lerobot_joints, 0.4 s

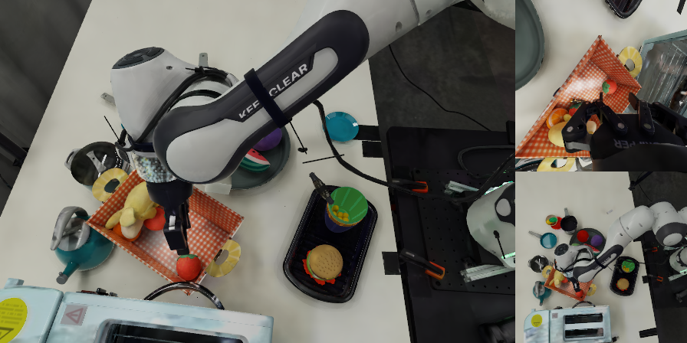R joints -29 43 38 -92 1 125 -11, 677 101 116, -7 42 -90, -19 88 43, 61. Camera 527 268 731, 3 -46 -89, -100 -6 0
{"j1.pos": -29.4, "j2.pos": 43.0, "j3.pos": 37.5, "j4.pos": -92.0, "j5.pos": 0.6, "j6.pos": 125.4, "j7.pos": -11.0, "grip.pos": 69}

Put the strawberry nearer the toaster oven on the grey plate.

{"j1.pos": -28.4, "j2.pos": 44.9, "j3.pos": 37.0, "j4.pos": -89.0, "j5.pos": -1.1, "j6.pos": 123.7, "j7.pos": -12.6, "grip.pos": 69}
